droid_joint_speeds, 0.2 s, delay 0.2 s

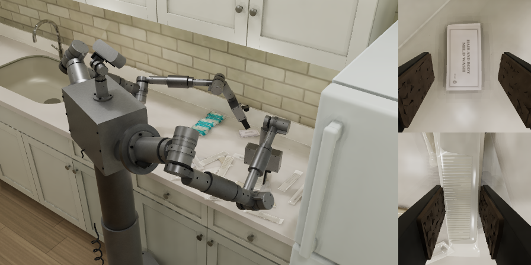R joints 140 -86 -97 -70 34 110 0, 513 -248 36, -1 0 -100, 49 -87 -1, 28. L joints 23 101 -61 -47 -30 68 -23, 712 84 75, 43 -20 -88, -44 -90 -1, 55. Camera -553 -1268 1275, 48 67 -56, 81 -59 0

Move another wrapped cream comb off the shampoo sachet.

[0.35, -0.18, -0.36, 0.34, 0.12, -0.15, -1.01, 0.69, 0.00, 0.00, 0.00, 0.00, 0.00, 0.00, 0.00, 0.29]
